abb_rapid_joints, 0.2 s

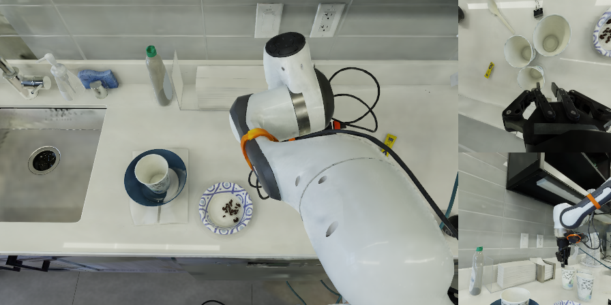R joints -11 13 12 -110 -20 123 5, 613 -54 147, 2 -24 -97, -11 96 -24, 32. Camera 204 112 852, 45 1 -89, 2 -100 -1
MoveAbsJ [-11.2,12.7,11.5,-109.7,-19.7,123.2,5.0], vmax, fine, tool0;
g_MoveTo 32.0;

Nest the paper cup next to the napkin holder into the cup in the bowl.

MoveAbsJ [-11.0,13.2,11.3,-109.2,-19.7,122.7,5.1], vmax, fine, tool0;
g_MoveTo 31.8;
